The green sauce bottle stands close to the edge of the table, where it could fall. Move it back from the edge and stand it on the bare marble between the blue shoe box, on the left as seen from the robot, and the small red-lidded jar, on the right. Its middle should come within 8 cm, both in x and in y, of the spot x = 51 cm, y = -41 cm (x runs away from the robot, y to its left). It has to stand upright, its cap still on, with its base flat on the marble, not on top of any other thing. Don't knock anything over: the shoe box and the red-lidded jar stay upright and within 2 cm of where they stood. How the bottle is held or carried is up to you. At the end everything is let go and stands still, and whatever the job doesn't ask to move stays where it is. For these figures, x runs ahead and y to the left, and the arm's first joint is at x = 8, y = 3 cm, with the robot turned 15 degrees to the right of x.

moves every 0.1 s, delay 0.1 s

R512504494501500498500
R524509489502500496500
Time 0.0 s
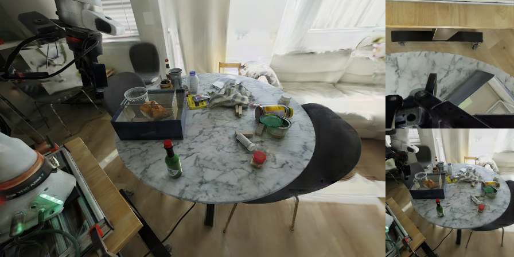C542 R419554348470595487429487570085e349462283

R546517478503499493500
R562523469504499491500
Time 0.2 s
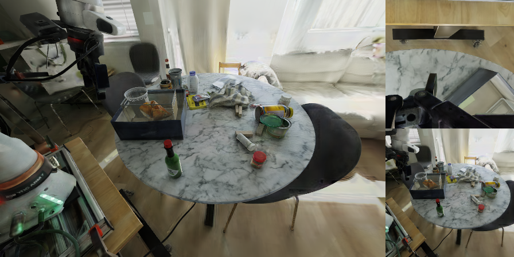C542 R422555347473595488429488570085e349462283

R573528463505499490500
R577530461505499489500
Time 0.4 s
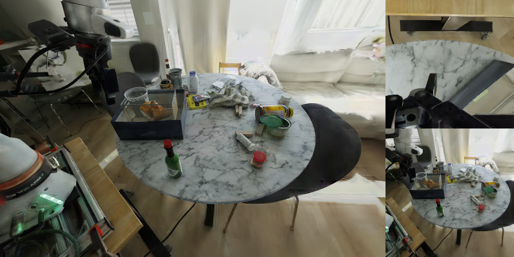C542 R430558343477597490429490569085e350461284

R579530461505498489500
R579530462504498488500
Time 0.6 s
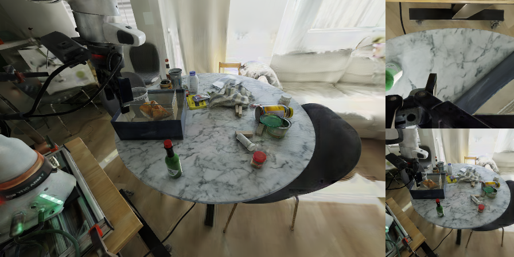C542 R439561339481598493429491569085e352461285

R578529463504497488500
R577527464503497489500
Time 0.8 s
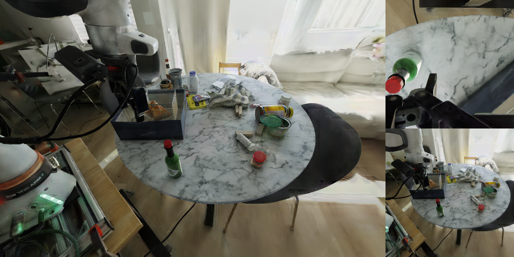C542 R452567332489599497428494569085e357459288

R566522469502497491500
R557517473501498492500
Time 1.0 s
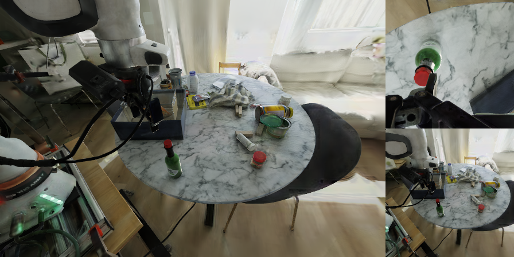C542 R462571327495600500427496568085e362458290

R539510482500498495500
R525504490499498497500
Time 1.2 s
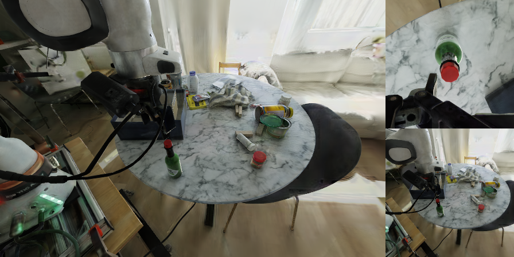C542 R469574323498600501427498568085e366457293

R515500495
R510497498
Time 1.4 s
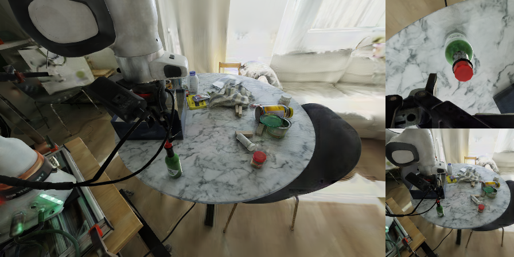C542 R472575322499600500427499568085e369457294

R508497498
R507497498
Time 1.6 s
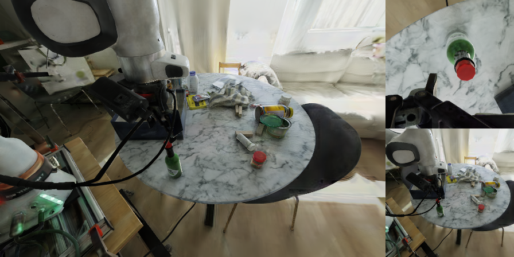C542 R472575322499600500426499568085e369457294

R506498498
R504499498
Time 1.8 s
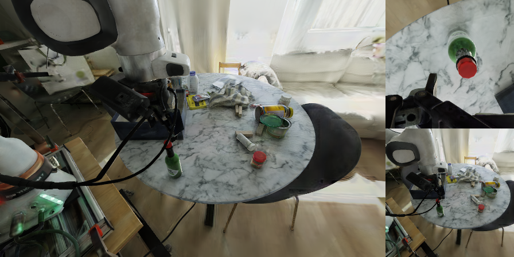C542 R473575322500600500426500567085e369457294

R503500498
R501501498
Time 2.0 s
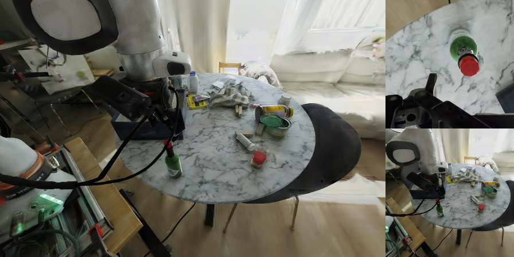C542 R474574322500600500426500567085e370457295

hold
hold
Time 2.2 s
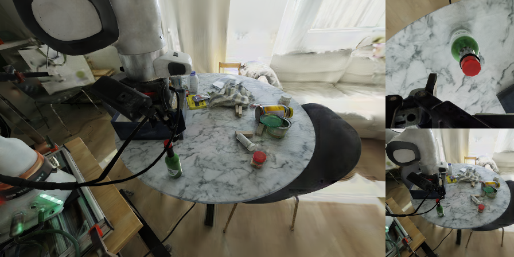C542 R474574321500600500426500567085e370457295

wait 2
R500513500
R501527499
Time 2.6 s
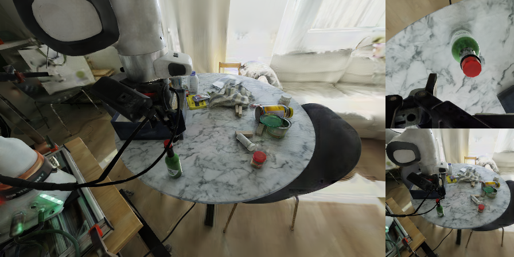C542 R474575321500600500426500567085e370457295

R500544499
R497557500
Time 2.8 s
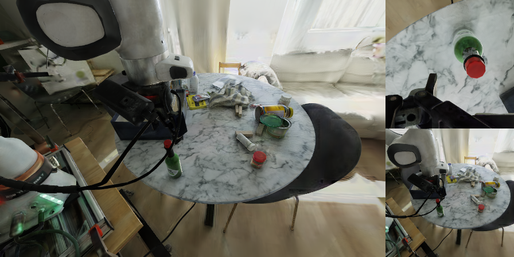C542 R475576321501600500426501567085e371457296

R496555501
R496549503
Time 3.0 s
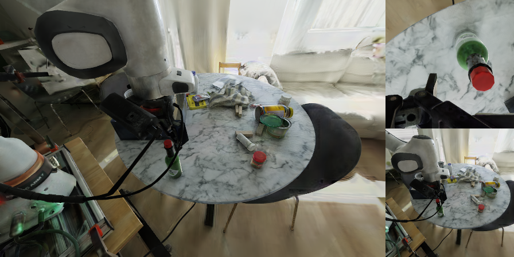C542 R476583320501600500426501567085e375456298

R497531504
R497517506
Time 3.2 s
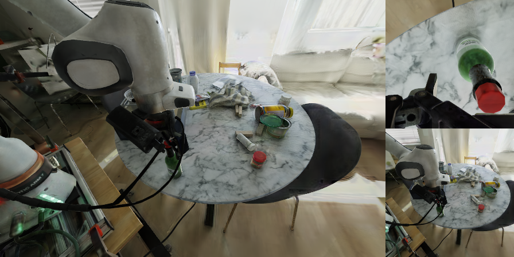C542 R475592319500600499426501567085e381457302

R497506506
R497501507
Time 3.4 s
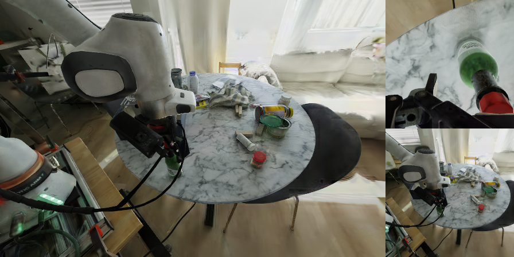C542 R475595319500600498426501567085e384457304

R497499506
R497499506
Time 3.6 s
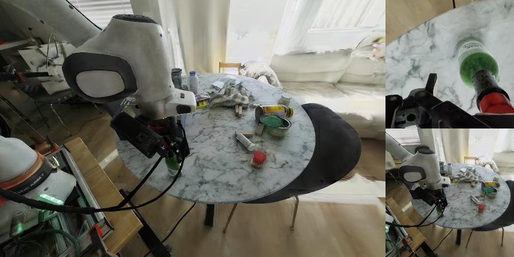C542 R475595319500600499426501567085e384457304

R496499506
R497499504
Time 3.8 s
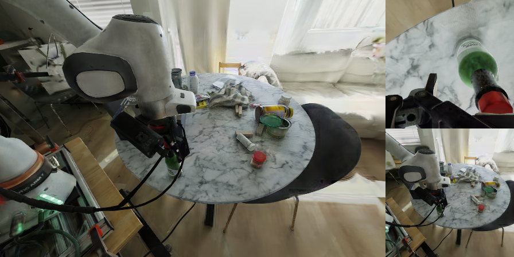C542 R475595320500600499426501567085e384457304

R497499503
R497499501
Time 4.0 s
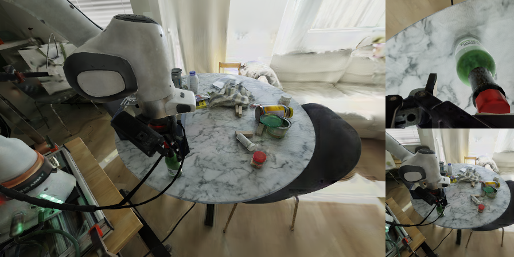C542 R475595320500600499426500567085e384457304

R497499500
R498499500
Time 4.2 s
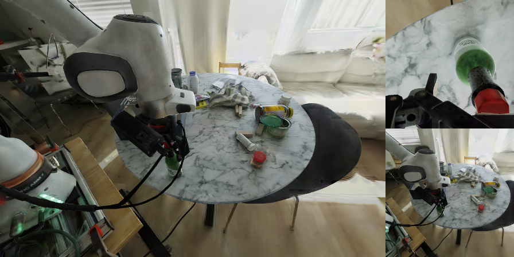C542 R475596321500600500426500567085e384457304

R498499500
hold
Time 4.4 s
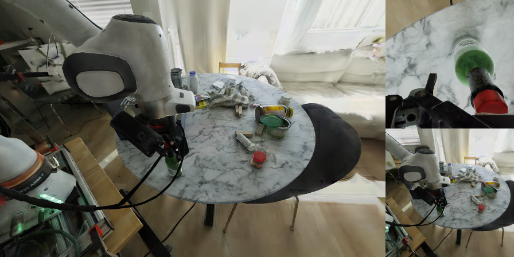C542 R475595321500600500426500567085e384457304

hold
hold
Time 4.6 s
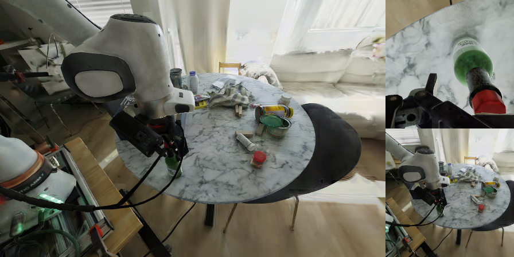C542 R474595321500600500426500567085e383457304

hold
hold
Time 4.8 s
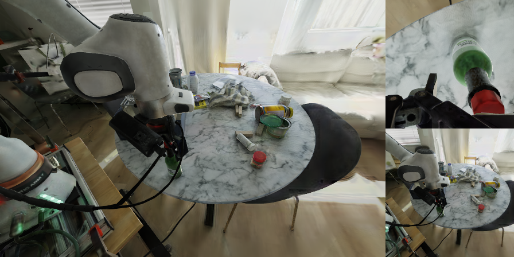C542 R474595321500600500426500567085e383457303

hold
R501500499500500500460
R501500499500500500460
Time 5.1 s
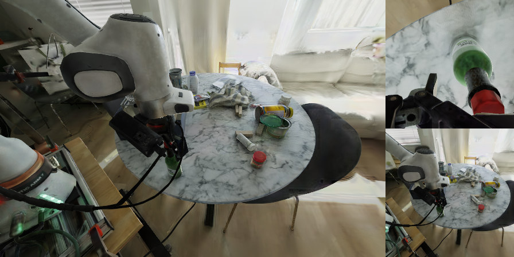C542 R474595321500600500426500567084e383457303

R501500499500500500460
R501500500500500500460
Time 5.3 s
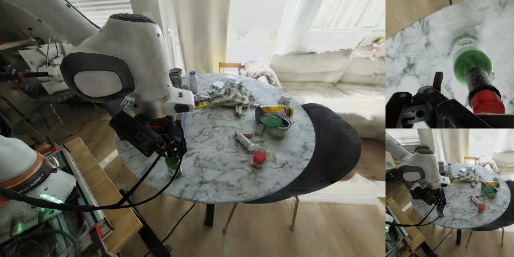C542 R474595321500600500426500567069e383457303

R500500500500500500460
R500500500500500500460
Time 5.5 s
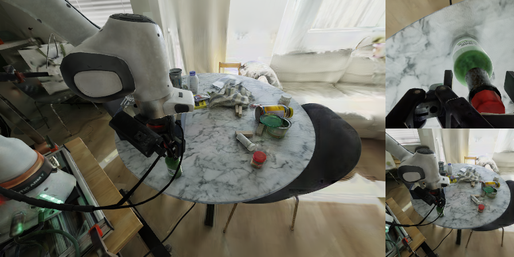C542 R474595321500600500426500567051e383457303

R500500500500500500460
R500499500500500500463
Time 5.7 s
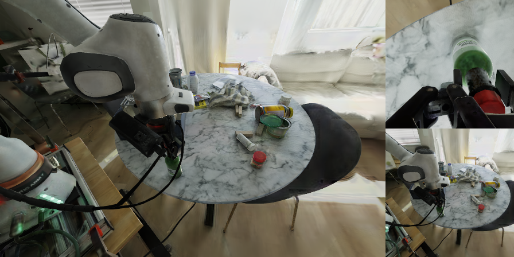C542 R474595321500600500426500567033e383457303

R500499500500500500472
R500499500500500500477
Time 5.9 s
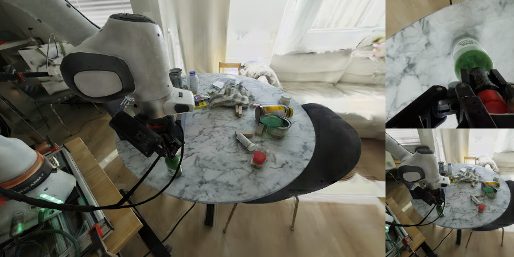C542 R474595321500600500426500567024e383457303

R500489500500500500477
R500479500500500500477
R500470500
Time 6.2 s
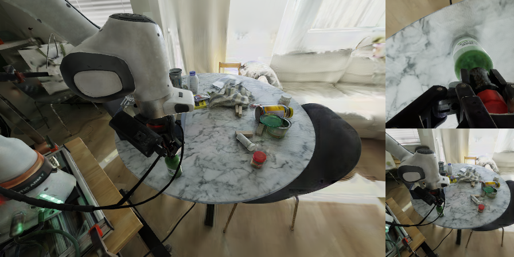C542 R475595321501600501426500567024e383457303

R499463499
R499469498
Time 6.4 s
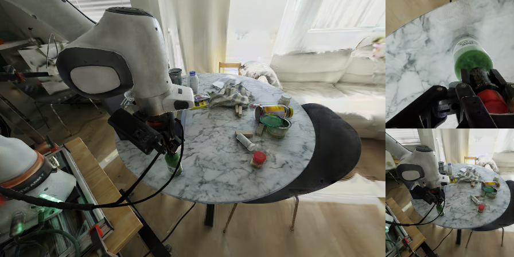C542 R475592321501600502425500566024e381457302

R499477497
R499486496497502501490
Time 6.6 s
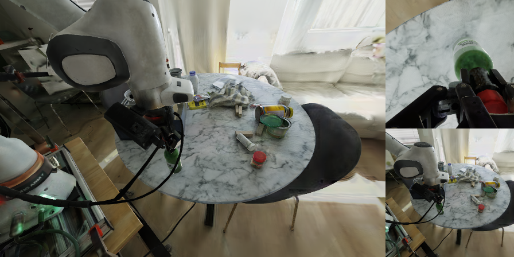C542 R475589322501600503425499566024e378457300

R499492496497502502490
R499494496497502502490
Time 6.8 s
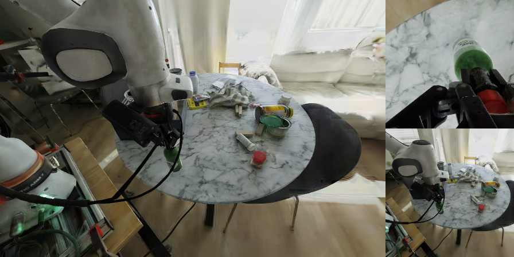C542 R475587322502600503425499566024e377457298

R499494496497502502490
R500494497497502501490
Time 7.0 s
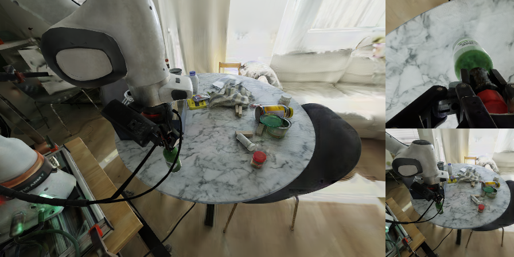C542 R474587321501600503425499566024e376457298

R501495498
R501497499
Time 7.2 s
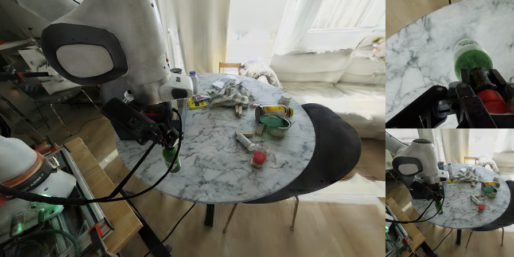C542 R474586321500600501426500567024e376457299

hold
hold
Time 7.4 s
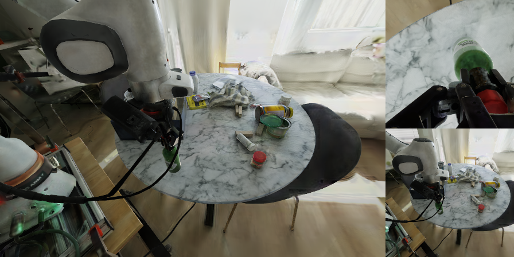C542 R475585321500600500426500568024e376457299

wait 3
R511500508
R522500516
R542499530
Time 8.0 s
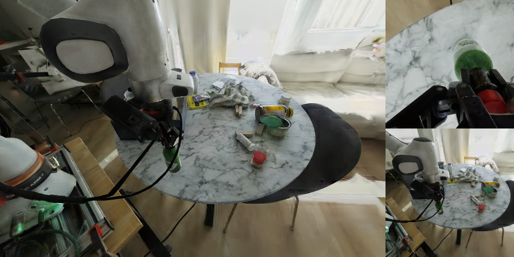C542 R475585321501600500426500568024e376457299

R558501542
R571504551
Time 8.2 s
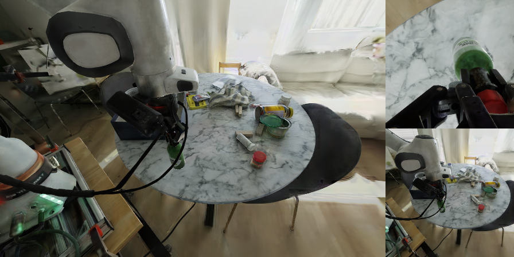C542 R480583324502600501427501568024e379457301

R579508554499498502490
R580512552498497502490
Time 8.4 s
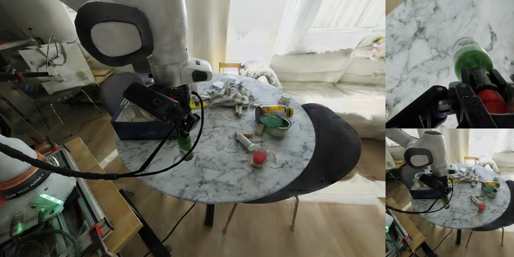C542 R488581331502600502428500569024e385458307

R579514549498497502490
R569522542498498502490
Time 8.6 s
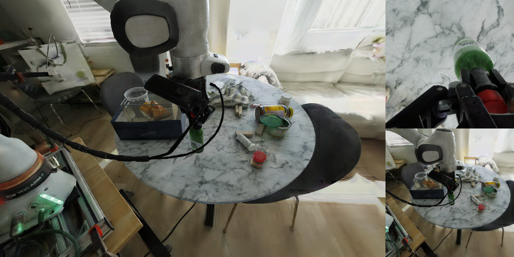C542 R496580337502600502427500569024e392459313

R561529536498498502490
R543538524499498502490
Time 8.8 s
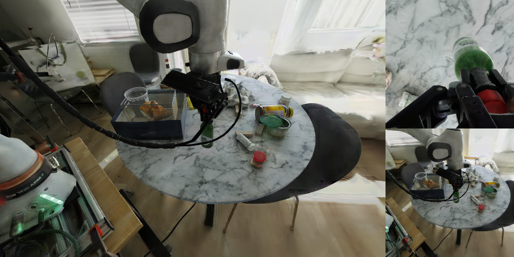C542 R508582344502600501427501569024e401464321

R528544514
R517541506
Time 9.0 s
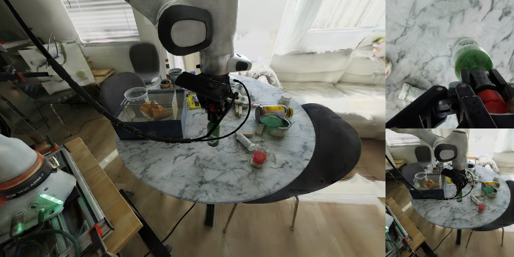C542 R513586348501600500427501568024e407468326

R512534502
R512522501
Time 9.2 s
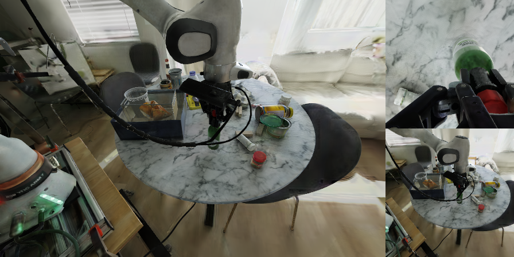C542 R514591349499600499427500568024e410471329

R512514502502498498490
R512509503502498497490
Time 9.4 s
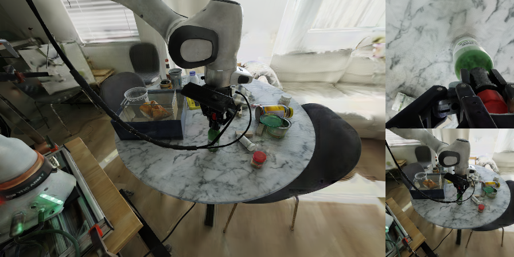C542 R514594348498600499427499568024e412472330

R511508503502498497490
R510509503502498497490
